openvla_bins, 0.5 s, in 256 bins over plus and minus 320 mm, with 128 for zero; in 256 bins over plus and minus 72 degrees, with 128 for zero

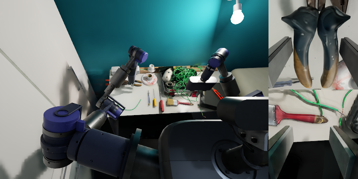R 405 35 968, 0 56 83, 100 0 0, 40. L -10 -58 1087, 0 55 83, 16 -82 54, 54. Camera 943, 0 -56 -83

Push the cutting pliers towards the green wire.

128 128 128 128 128 128 110 129 133 122 128 162 178 36
